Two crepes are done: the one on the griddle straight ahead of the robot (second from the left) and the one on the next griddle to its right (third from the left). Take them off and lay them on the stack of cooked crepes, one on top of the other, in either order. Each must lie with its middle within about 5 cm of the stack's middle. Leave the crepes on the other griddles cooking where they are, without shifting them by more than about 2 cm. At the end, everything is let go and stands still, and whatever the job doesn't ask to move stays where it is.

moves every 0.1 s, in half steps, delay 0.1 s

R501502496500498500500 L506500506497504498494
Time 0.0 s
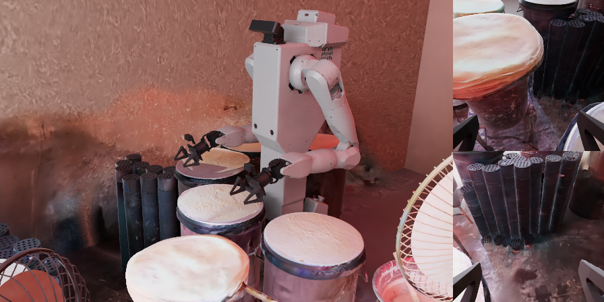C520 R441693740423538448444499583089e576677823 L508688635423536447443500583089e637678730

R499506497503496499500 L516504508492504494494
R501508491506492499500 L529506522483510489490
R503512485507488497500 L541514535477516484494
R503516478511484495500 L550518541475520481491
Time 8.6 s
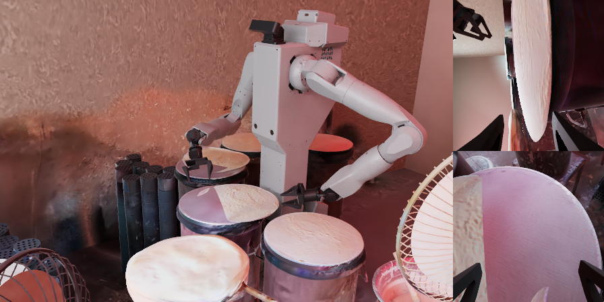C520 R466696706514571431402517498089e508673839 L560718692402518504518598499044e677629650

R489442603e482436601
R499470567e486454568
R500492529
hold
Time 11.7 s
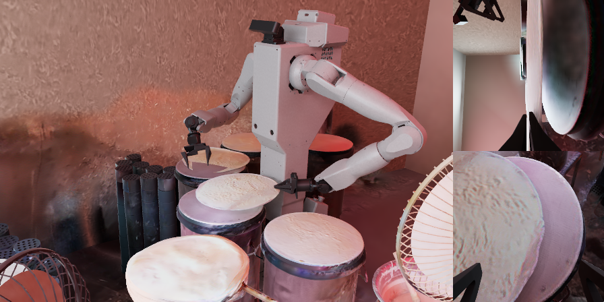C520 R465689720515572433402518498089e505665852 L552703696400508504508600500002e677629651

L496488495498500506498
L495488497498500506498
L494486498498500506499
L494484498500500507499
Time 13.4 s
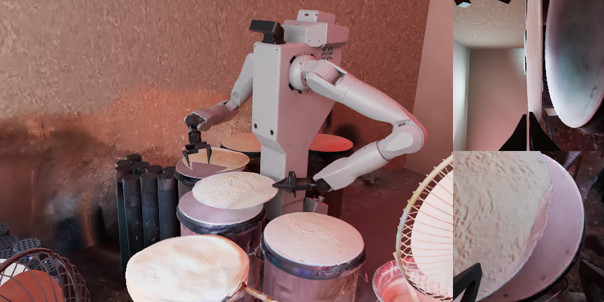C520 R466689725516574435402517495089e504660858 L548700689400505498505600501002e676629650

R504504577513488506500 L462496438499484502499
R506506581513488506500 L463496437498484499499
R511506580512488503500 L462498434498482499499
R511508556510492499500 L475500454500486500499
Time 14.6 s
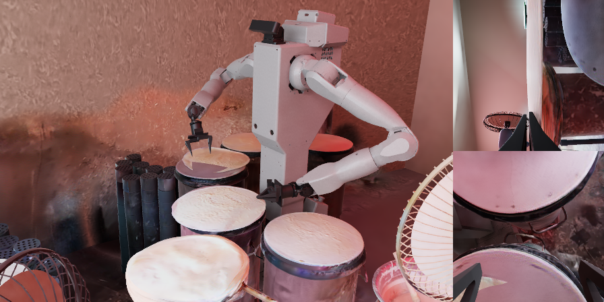C520 R467689760519586452402511481089e496620885 L529699656406505466505600502002e671640654

R521510584513486502500e550470533 L471496454499488502499
R520510595515486503500e570482535 L467502444500484500499
R522510607517486504500e588492537 L462504431498480499499
R524510590513490502500e588506530 L470498448497486501499
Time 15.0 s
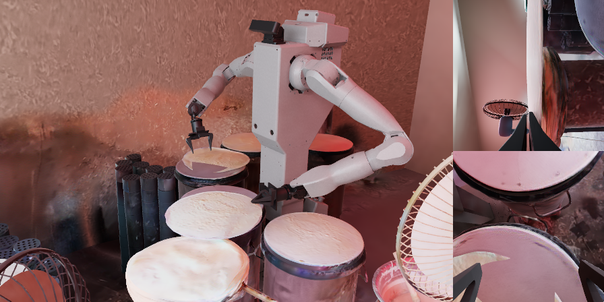C520 R468689770519588457404509475089e502616889 L523699646410505456504600502002e668646656

R529510594513490502500e599510528 L470498451499486502499
R530510592512492501500e618530519 L467502444500484500499e473540523
R534510583510494499500 L464506435501480498499e466546525
R525506553506496499500e599550496 L472498452500486500499
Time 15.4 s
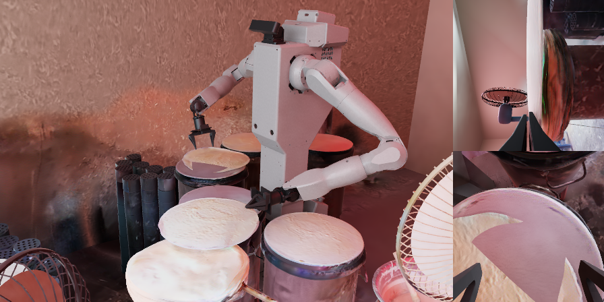C520 R471689786520592466405509469089e518619893 L517699635416505446504600503002e662653659

R522502553504496501500e600550490 L470496456499488502499
R518498556505496503500 L467500442500484500499
R523498566507496504500 L461502428498480499499
R525504546e594548474 L469494450499486502499e464538524
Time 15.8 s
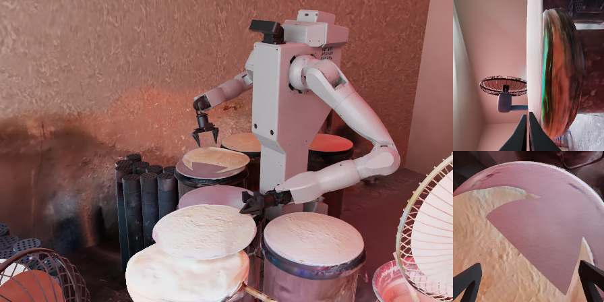C520 R474689797520594472407509465089e537627891 L511699624422505438504600503002e656659661

R524504547503498502500e595546470 L469496453499486502499e461540529
R523500556503496502500 L470504448500484500499
R526500566506496502500 L464516442501482498499
R522504546e572530469 L471500454499488502499
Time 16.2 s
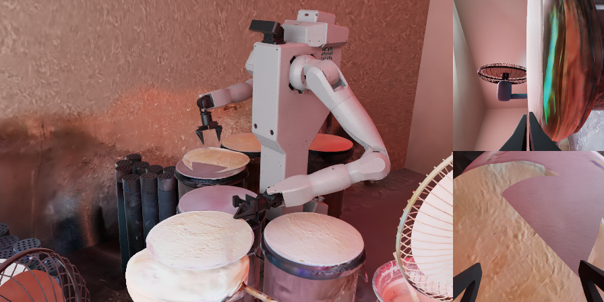C520 R479690809520595476408509461089e554634887 L505699613429504430503600503002e647667665

R523502542503498502500e571528466 L469500453499488502499e451534523
R522500553505494503500 L467512444500486500499e441538528
R523500566508494503500 L464528439503482499499
R523504544 L471516461503490499499
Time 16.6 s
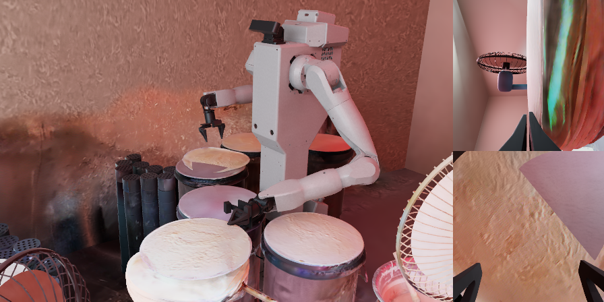C520 R482690819518596481410509457089e567638881 L500700602436503423502600502002e638673668

R519504537502498501500e549516470 L478510468500492500499
R517502540503496502500 L482514473500494500499e460522524
R515500542506498502500 L485524473501492498499e460524531
R515502532 L486522486502494501499
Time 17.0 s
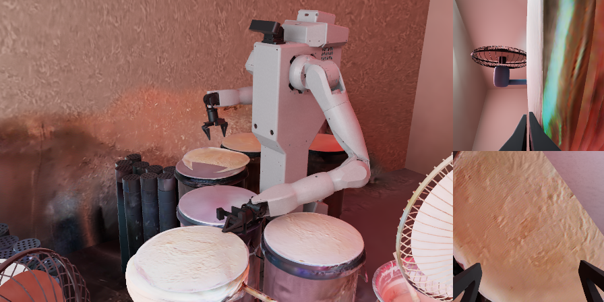C520 R486690827518597484411509455089e577641876 L496703595441503419502600502002e629676669

R511502527502498501500 L486514488
R509502523 L489508488498498499499
R509502518503500499500 L494508491e482510517
R509500516 L494508494e483512522
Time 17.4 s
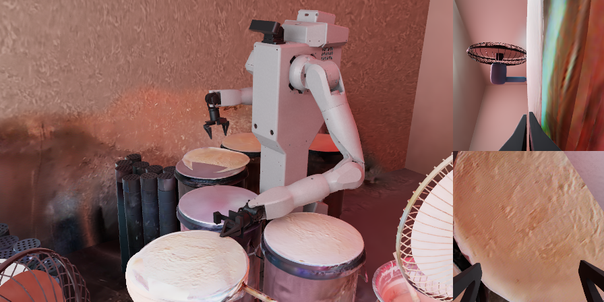C520 R488690832517597486412509454089e582642873 L493706593442503418502600502002e624679672

R506500516 L496514502
R506502516503498499500 L497514501
R508502517 L499514497
R505500511 L498508499
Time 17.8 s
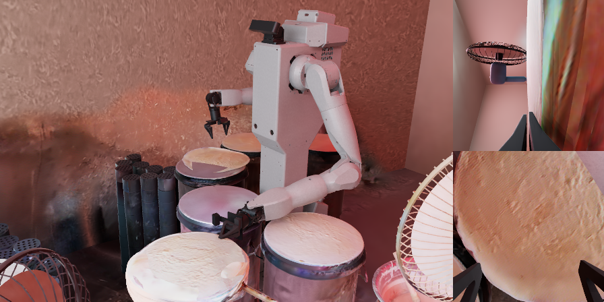C520 R489690835517598487412509453089e584642871 L493707592443503418502600503002e622680675

R503500507 L499504502e492504512
Le493504510
hold
hold
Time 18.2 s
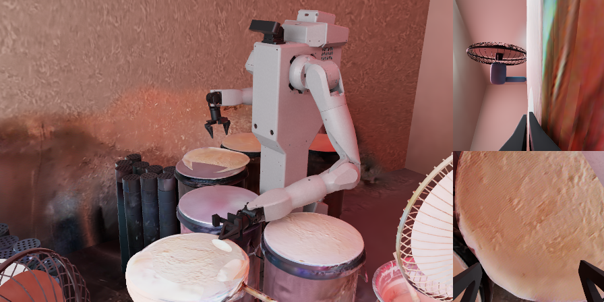C520 R489690836517598487412509453089e584642871 L492707592443503418501600502002e622681676

hold
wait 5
R496512492497498505500 L498496499504498498514
R493524486496498509500 L498490499509498494511
R488546475491498513500 L498484499513500492520
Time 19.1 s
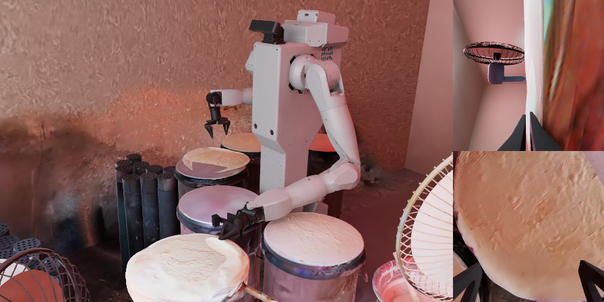C520 R488691836515598488413508452089e585643870 L492708592444506418503600505008e622681676

R486560464487496515500 L501484498515500488511
R486554471490498515500e525544442 L504490498514500490507e507498497
R488544475491498513500e525548435 L502490501510500492505e502502508
R487538472489498512500 L501496506511500495505
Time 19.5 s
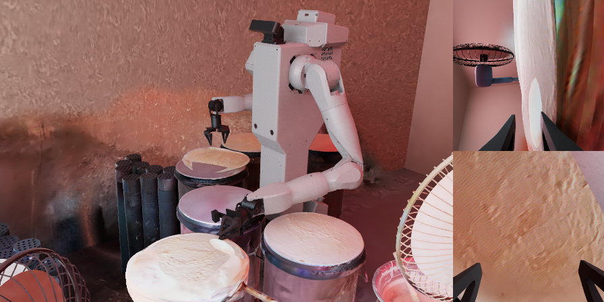C520 R485702830505598481414495449089e589648862 L492704591445518419511598514025e624679673

R488534475491498511500 L504502508511500495500
R491528482494498508500e512532450 L506504506508500496500
R492522487496500507500e513538441 L505502503505500496500e499506516
R493518481493502507500 L503502502505500496500e494508523
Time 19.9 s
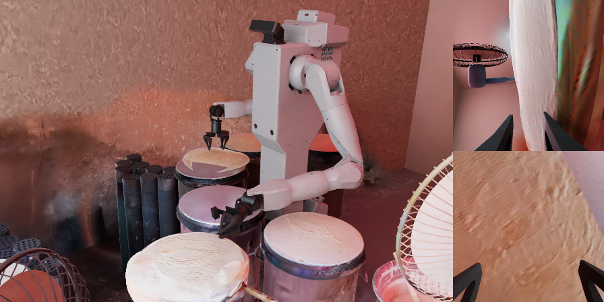C520 R484709827499597477416487448089e592653854 L493704593445524420515597519027e624680674

R493514486494500506500 L503504507
R496512492 L502504511
R496512492498498503500e504522462 L505504511
R492512490497498505500e506524456 L506504509e499508526
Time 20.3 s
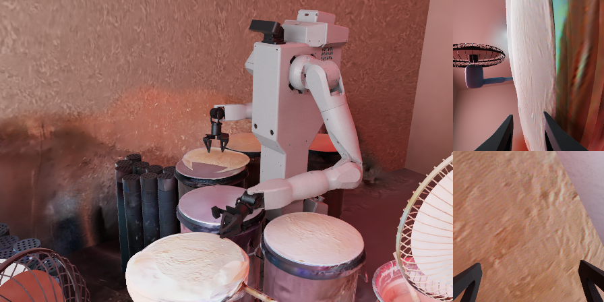C520 R483711826497597475417484447089e593657848 L493704593445525420515597521027e623681677

R494512484494502506500 L504502508e496510531
R497508491 L502504508
L500506507
L501504503
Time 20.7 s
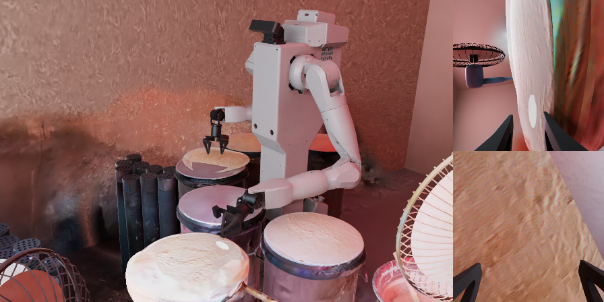C520 R482712824495596473417481448089e594659843 L494704594445525420515597520027e623681680

L501504503
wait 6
R500504500 L503500507
R500510500 L505500511
R502512501 L508500510
R500512500 L511500509e502506526
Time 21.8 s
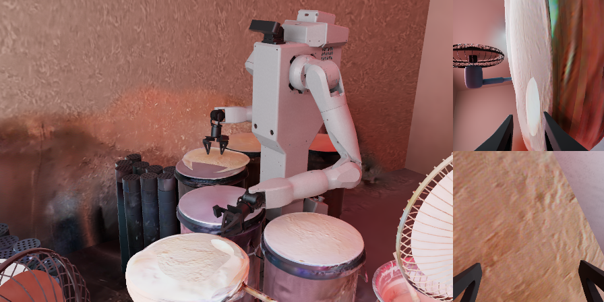C520 R482713824494596473417481448089e594660843 L494705596445526421515597521027e624682681

R499512497 L509500511e502506530
R499510497e498510484 L508502513
R501510498e499510483 L507502512
R499510497 L509500511
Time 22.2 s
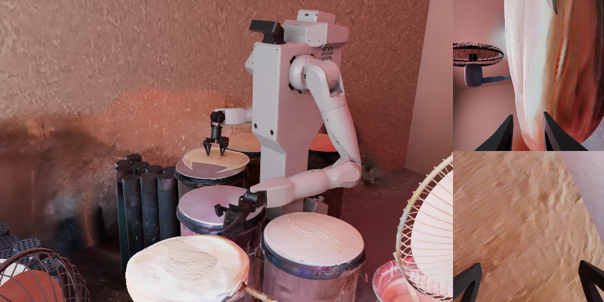C520 R482716824494596473417480448089e594660841 L496705598445526420515597521027e625682685

R500508500 L509500508
R500508500 L509500508e502504526
R500508500 L511500509e502506530
R498508499 L508502513
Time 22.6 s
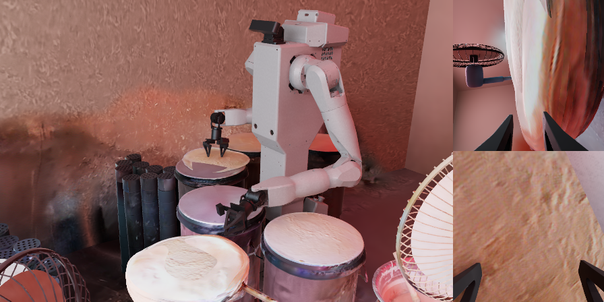C520 R482717824494596473417481448089e594661840 L497704600445526420515597521027e626682687

R498512499 L504504508
R500500500 L500500500
R500500500 L500500500
R500500500
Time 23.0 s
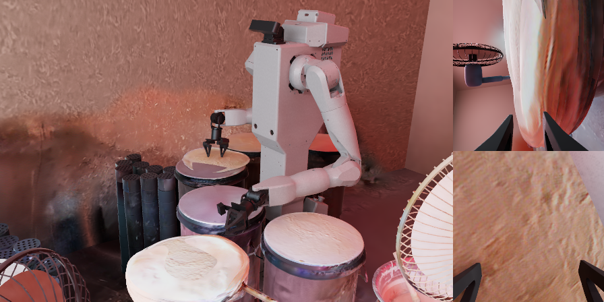C520 R482717824495596473417481448089e595660840 L498705601445526421515597521027e627683690

hold
R515492513 L494498513500506500500
R530484527 L488496528500510500500
R542486538 L482494548500518500500
R543488541 L477496566498524499500
R538492530 L480496562499524497500
